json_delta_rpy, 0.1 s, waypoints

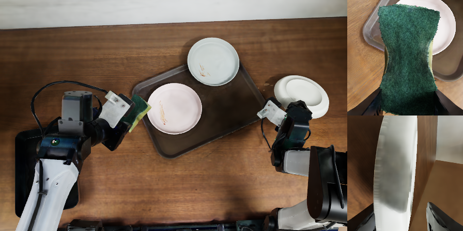R 359 -376 76, 73 -53 -43, 39 -20 90, 43. L 295 154 190, 47 -41 -78, -65 -76 1, 43. Camera 35 22 916, 35 -1 -94, -4 -100 -1

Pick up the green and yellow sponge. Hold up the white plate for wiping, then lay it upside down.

{"right": {"position": {"x": -7.5, "y": 6.2, "z": -31.4}, "rotation": {"roll": 7.2, "pitch": 6.3, "yaw": -1.2}, "grip": 0.47}, "left": {"position": {"x": 0.0, "y": 0.4, "z": 0.4}, "grip": 0.29}}
